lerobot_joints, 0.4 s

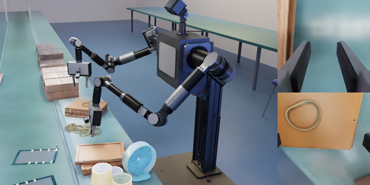R joints 153 -62 -110 -78 43 131 -42, 602 -418 202, 1 0 -100, 85 -53 0, 82. L joints -130 -99 142 -80 -19 106 -52, 640 102 97, 16 0 -99, -6 -100 -1, 25. Torso joints 531. Base. Head 0 49. Camera 932 1630 894, -32 -88 -34, -94 35 0
{"right_j1.pos": 153.4, "right_j2.pos": -62.1, "right_j3.pos": -110.5, "right_j4.pos": -78.2, "right_j5.pos": 43.2, "right_j6.pos": 131.5, "right_j7.pos": -41.6, "right_grip.pos": 100, "left_j1.pos": -129.8, "left_j2.pos": -99.1, "left_j3.pos": 142.2, "left_j4.pos": -80.4, "left_j5.pos": -19.2, "left_j6.pos": 105.7, "left_j7.pos": -52.2, "left_grip.pos": 30, "t1.pos": 531.2, "forward.pos": 0.0, "left.pos": 0.0, "turn_left.pos": 0.0, "pan.pos": 0.0, "tilt.pos": 48.7}

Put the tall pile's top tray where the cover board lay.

{"right_j1.pos": 153.4, "right_j2.pos": -62.1, "right_j3.pos": -110.5, "right_j4.pos": -78.2, "right_j5.pos": 43.2, "right_j6.pos": 131.5, "right_j7.pos": -41.6, "right_grip.pos": 99, "left_j1.pos": -129.8, "left_j2.pos": -93.3, "left_j3.pos": 141.4, "left_j4.pos": -83.2, "left_j5.pos": -28.5, "left_j6.pos": 108.8, "left_j7.pos": -43.8, "left_grip.pos": 30, "t1.pos": 531.2, "forward.pos": 0.0, "left.pos": 0.0, "turn_left.pos": 0.0, "pan.pos": 0.0, "tilt.pos": 48.7}
